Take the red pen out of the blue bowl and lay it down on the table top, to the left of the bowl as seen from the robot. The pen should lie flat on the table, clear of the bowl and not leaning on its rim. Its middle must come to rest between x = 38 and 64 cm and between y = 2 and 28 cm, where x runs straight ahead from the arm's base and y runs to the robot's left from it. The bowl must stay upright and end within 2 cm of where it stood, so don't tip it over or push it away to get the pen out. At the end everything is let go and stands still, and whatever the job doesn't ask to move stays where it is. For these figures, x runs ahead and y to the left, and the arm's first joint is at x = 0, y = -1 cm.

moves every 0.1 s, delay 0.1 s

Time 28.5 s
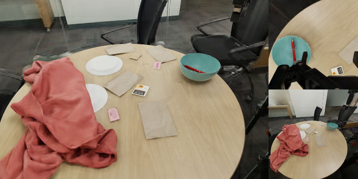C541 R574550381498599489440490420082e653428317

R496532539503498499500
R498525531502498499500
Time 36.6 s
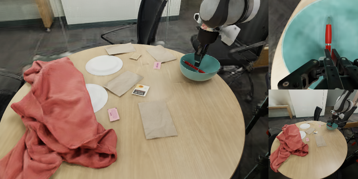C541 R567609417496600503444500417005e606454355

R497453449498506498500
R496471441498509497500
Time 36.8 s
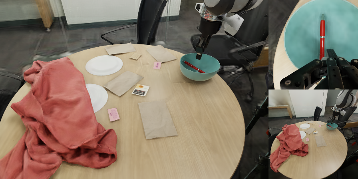C541 R566599414495600503444500417000e609448349

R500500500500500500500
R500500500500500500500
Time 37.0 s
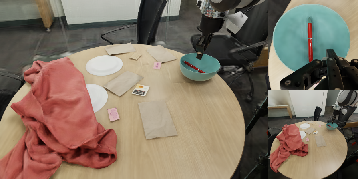C541 R563596407495600502441499419000e610445345

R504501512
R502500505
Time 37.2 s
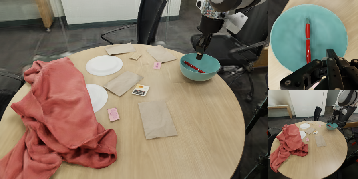C541 R564596408495600502442499419000e610445345

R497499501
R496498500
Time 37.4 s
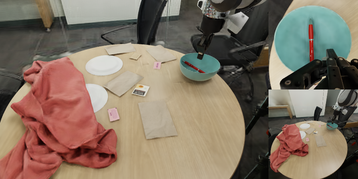C541 R565597409495600502441499419000e611445345

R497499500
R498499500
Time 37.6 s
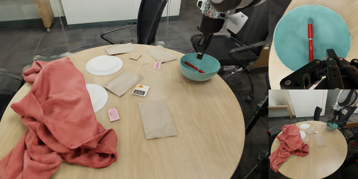C541 R564596409495600502441499419000e610445345

hold
hold
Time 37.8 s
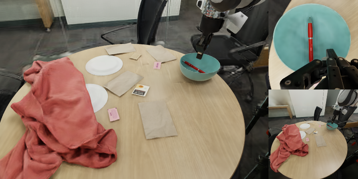C541 R564596409495600502442499419000e610445345

hold
hold
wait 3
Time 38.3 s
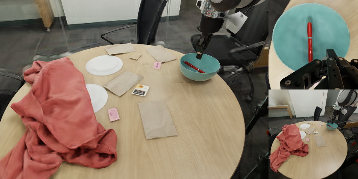C541 R564596409495600503442499419000e610445345

hold
hold
